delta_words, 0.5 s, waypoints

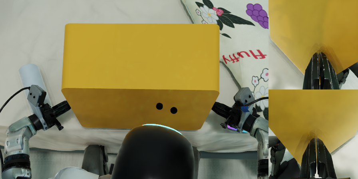R 209 751 284, -74 30 60, 66 21 72, 0. L -222 754 297, 75 25 61, 65 -39 -65, 0. Camera 1351, -3 91 41, 100 3 0

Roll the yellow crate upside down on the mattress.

R left 32 up 39 near 22 tipnear 7 ccw 9 tipleft 11 L right 11 up 43 near 20 tipnear 7 cw 6 tipright 10
